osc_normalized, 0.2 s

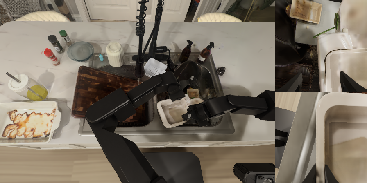R 296 30 262, -12 46 -88, 97 26 0, 10. L 433 53 278, 3 -44 -90, -97 -22 8, 50. Camera 132 270 950, 43 -1 -90, -1 -100 1

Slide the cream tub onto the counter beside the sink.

[-0.005, -0.111, 0.007, -0.002, -0.006, -0.018, 1.00, -0.034, 0.118, 0.117, -0.007, -0.001, 0.046, 0.00]
